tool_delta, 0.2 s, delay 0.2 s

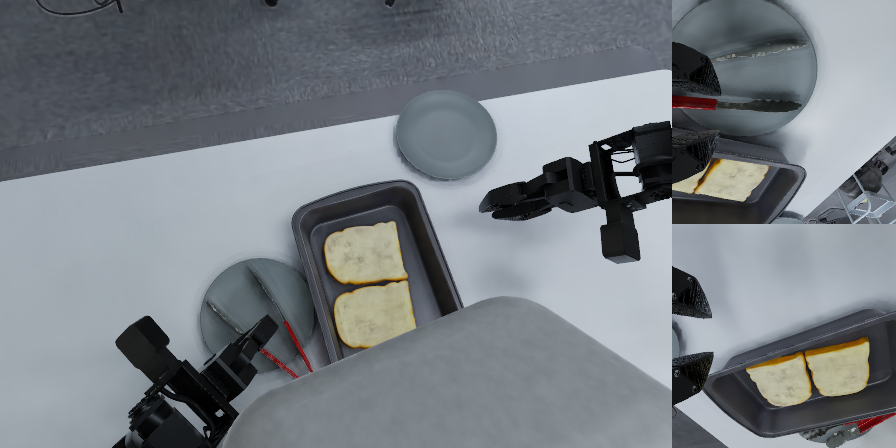R 266 765 283, -61 79 0, -79 -61 8, 33. L -119 777 91, 25 77 59, 69 -57 45, 34. Camera 873, 0 95 32, 100 0 0

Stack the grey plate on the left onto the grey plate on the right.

R477491490490490507501 L500481489496501492499
